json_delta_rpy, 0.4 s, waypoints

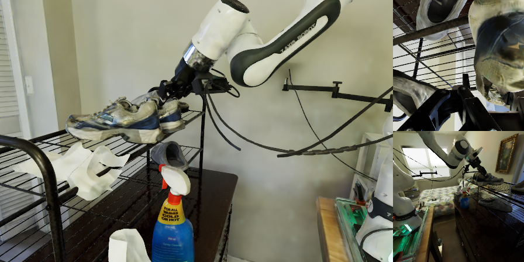R 650 13 404, 63 -21 -75, 32 95 0, 41. Camera 294 678 529, 34 -90 -27, -93 -37 4

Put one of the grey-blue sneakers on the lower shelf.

{"arm": {"position": {"x": -0.2, "y": 1.2, "z": 0.5}, "rotation": {"roll": -0.1, "pitch": -0.2, "yaw": -0.5}, "grip": 0.01}}
